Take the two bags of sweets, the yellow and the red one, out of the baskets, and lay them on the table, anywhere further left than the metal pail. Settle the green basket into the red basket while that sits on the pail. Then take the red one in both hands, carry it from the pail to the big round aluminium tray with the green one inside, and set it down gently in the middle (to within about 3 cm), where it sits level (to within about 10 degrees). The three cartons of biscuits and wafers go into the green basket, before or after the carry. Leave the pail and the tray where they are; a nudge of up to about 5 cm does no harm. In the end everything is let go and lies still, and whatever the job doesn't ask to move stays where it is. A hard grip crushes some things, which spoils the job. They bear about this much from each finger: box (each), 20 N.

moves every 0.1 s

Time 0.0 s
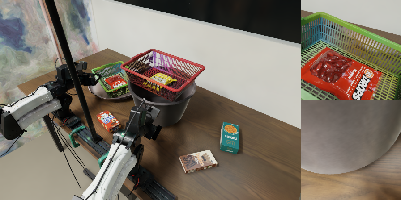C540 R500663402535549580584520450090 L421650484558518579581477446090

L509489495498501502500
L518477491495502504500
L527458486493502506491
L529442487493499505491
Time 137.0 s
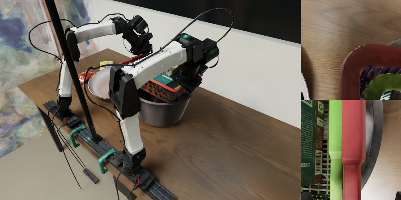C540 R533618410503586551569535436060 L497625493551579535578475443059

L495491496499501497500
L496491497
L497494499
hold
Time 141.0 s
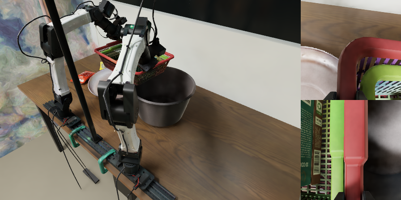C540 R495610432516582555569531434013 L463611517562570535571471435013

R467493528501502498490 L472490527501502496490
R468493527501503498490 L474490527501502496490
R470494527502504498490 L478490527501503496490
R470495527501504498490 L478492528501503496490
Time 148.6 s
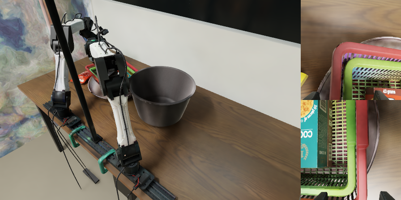C540 R452641465527583548557526422037 L429641555569569523559466427037

R498480500505500500500 L502485499504501498500
R499482501505500500500 L501486499504501499500
R500489501503500501500 L501490500503501499500
R501496500 L501495501
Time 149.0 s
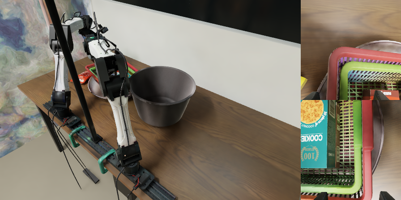C540 R451636465527581552557530424037 L429638555570567524558467425037

R500501501
R500502501
hold
hold
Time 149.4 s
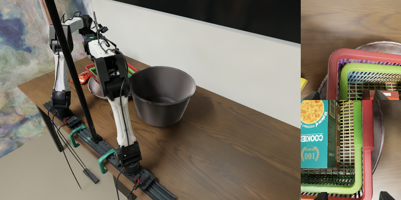C540 R451636465527581552557530424037 L429637555570567524557468425037

L500502501
L500502501
L499502501
L499502500
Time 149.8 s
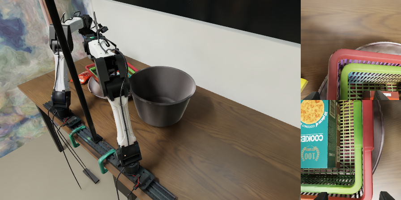C540 R451636465527581552557530424037 L429637555570567525557468425037

L500503500
L500503500
L500503500
L500503500
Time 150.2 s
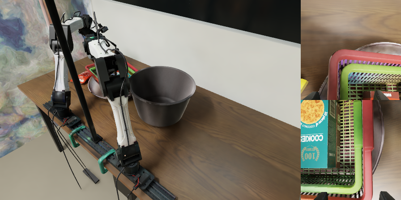C540 R451636465527581552557530424037 L429637555570567525557468425037

R499502500 L499503500
R499502500 L500503500
L500503500
L500503500
L500503500
L500503500
L500502500
L500502500
L500502500
L500502500
L500502500
L499502500
L499502500
done
